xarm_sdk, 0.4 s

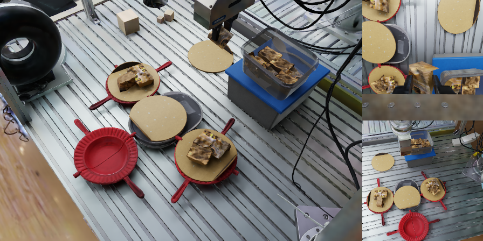R 532 -73 257, 1 -1 -100, 0 -100 1, 31. Camera 141 399 729, 44 -39 -81, -65 -76 2
arm.set_servo_cartesian([532.1, -72.6, 257.5, 179.7, -0.3, 0.0])
arm.set_gripper_position(241)

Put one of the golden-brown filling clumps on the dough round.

arm.set_servo_cartesian([585.2, 90.4, 123.5, 179.8, -0.1, 0.1])
arm.set_gripper_position(0)
